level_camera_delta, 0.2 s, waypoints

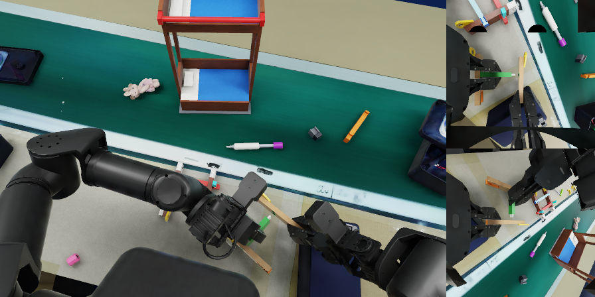R 187 795 122, -36 87 35, 70 0 71, 14. L 85 816 110, 35 94 1, 70 -25 -67, 14. Camera 881, 0 92 39, 100 0 0

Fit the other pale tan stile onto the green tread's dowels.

R501500500501500499486 L502498501501501499486
